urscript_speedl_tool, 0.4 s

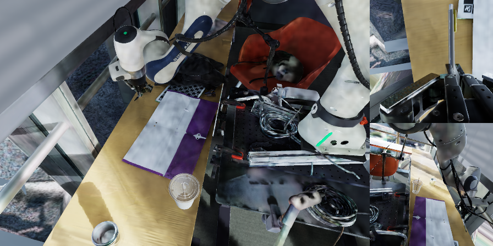R -201 615 707, -7 95 31, 91 19 -37, 8. Camera 753, 0 76 65, 100 0 0

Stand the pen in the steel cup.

speedl(in_tool([-0.100, 0.025, -0.059, 0.04, -0.10, 0.24]), a=5)
rq_move(255)
